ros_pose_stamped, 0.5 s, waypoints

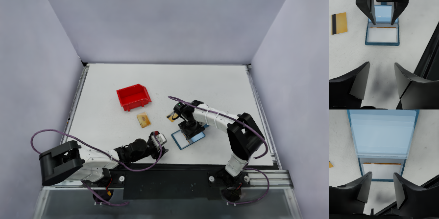R 220 -107 42, 8 -16 -98, -86 -51 1, 45. L 152 12 66, 48 -80 -36, -86 -51 0, 50. Camera -164 9 946, 51 0 -86, 0 -100 0
right_pose: {position: {x: 0.2201, y: -0.1065, z: 0.0424}, orientation: {x: 0.865, y: -0.495, z: 0.073, w: 0.050}}
right_gripper: {position: 0.0452}
left_pose: {position: {x: 0.1518, y: 0.0117, z: 0.0656}, orientation: {x: 0.719, y: -0.407, z: 0.491, w: 0.278}}
left_gripper: {position: 0.0500}

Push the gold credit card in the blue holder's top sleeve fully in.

right_pose: {position: {x: 0.2255, y: -0.1145, z: 0.0282}, orientation: {x: 0.843, y: -0.483, z: 0.201, w: 0.122}}
right_gripper: {position: 0.0450}
